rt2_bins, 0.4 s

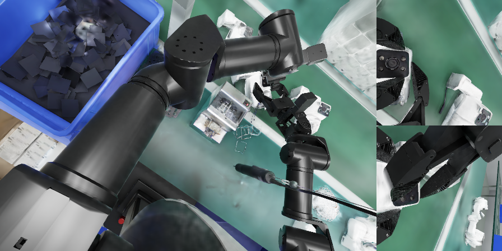R 630 -34 82, 61 63 -47, 72 -70 -1, 77. L 638 -44 117, 39 -39 -83, -70 -72 1, 49. Camera 162 200 752, 18 -11 -98, 57 -80 20

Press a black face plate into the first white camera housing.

0 128 128 128 128 128 128 157 125 131 136 128 128 128 79
